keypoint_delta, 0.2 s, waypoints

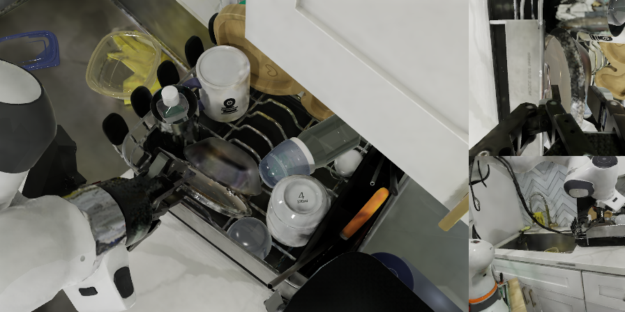R -71 614 272, 42 72 56, 45 -70 56, 35. Camera 780, 0 89 46, 100 0 0

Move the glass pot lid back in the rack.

R508500499521474517489523477
